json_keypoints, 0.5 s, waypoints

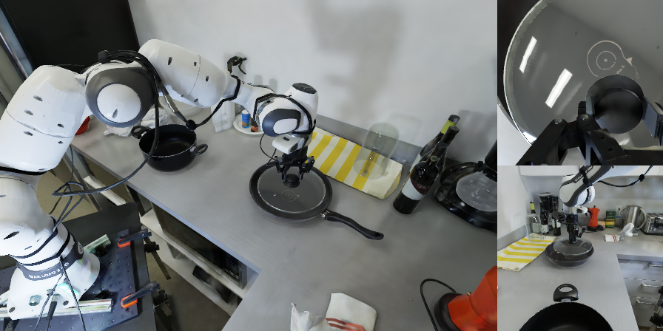R 731 7 121, 0 -3 -100, 90 -43 1, 46. Camera 318 -521 770, 31 68 -67, 91 -42 0
{"arm": {"points": [731.6, 10.0, 241.1, 701.5, 21.2, 120.9, 761.3, -7.3, 121.5]}}

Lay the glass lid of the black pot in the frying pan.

{"arm": {"points": [743.3, 23.6, 247.4, 731.0, 28.1, 127.4, 754.4, 17.3, 127.4]}}
